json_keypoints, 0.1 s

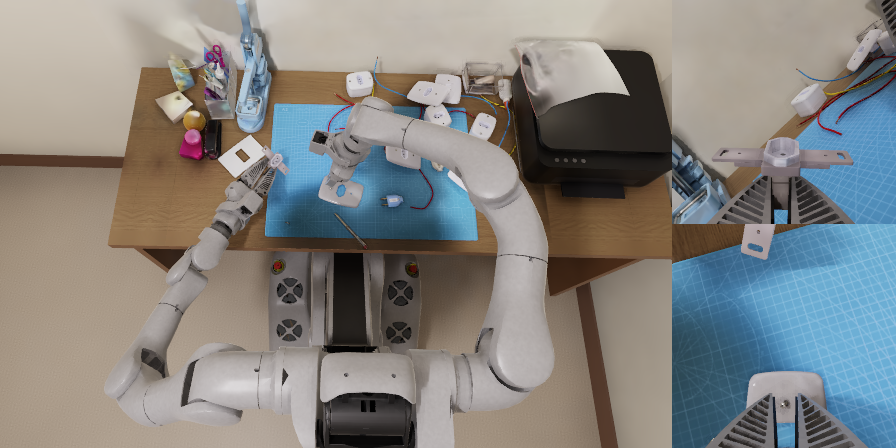R 545 55 67, 6 23 -97, 95 -30 -1, 15. L 589 222 85, 88 -45 -16, -45 -68 -57, 12. Camera -15 55 1252, 34 -1 -94, 1 -100 2
{"right": {"points": [537.4, 27.8, 184.1, 528.0, 60.3, 67.7, 561.5, 49.7, 67.3]}, "left": {"points": [482.9, 275.1, 103.7, 581.6, 210.7, 75.6, 595.8, 232.5, 93.8]}}

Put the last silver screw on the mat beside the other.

{"right": {"points": [544.4, 27.8, 181.1, 533.2, 57.6, 64.0, 568.0, 47.0, 63.6]}, "left": {"points": [482.9, 274.9, 103.8, 584.2, 214.7, 78.9, 593.2, 228.4, 90.3]}}
